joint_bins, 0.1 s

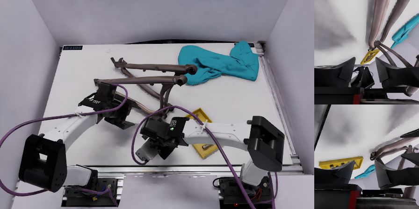R joints 70 97 69 -43 13 -69, 193 9 98, 33 21 -92, 62 69 38, 70. L joints -18 77 46 -30 15 -82, 275 136 102, 37 -39 -84, 76 -38 52, 70. Camera -176 24 953, 51 1 -86, 0 -100 -2

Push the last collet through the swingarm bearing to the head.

done
